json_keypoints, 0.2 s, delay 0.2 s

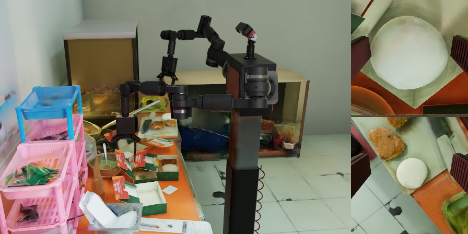R 344 -453 229, 16 19 -97, 79 -61 1, 83. L 597 88 38, 3 -1 -100, -100 -4 -3, 84. Camera 508 1778 859, -10 -93 -34, -99 10 0
{"right": {"points": [325.3, -476.3, 345.7, 303.2, -421.7, 229.1, 384.8, -485.1, 229.7]}, "left": {"points": [593.2, 89.2, 157.7, 544.7, 85.6, 36.2, 648.7, 89.9, 39.2]}}

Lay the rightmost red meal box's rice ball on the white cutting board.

{"right": {"points": [325.3, -476.4, 345.6, 302.3, -421.1, 229.0, 385.7, -485.9, 229.6]}, "left": {"points": [593.2, 88.6, 153.2, 543.6, 85.1, 31.9, 649.0, 89.6, 34.6]}}
